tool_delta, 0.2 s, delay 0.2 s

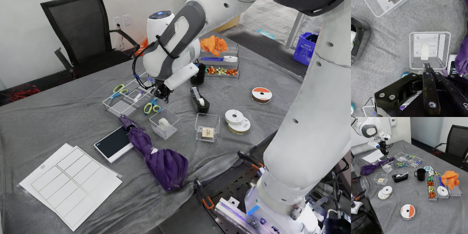R -38 600 666, 2 100 4, -71 4 -71, 0. Camera 772, 0 72 69, 100 0 0

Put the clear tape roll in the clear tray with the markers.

R493506513498501498537
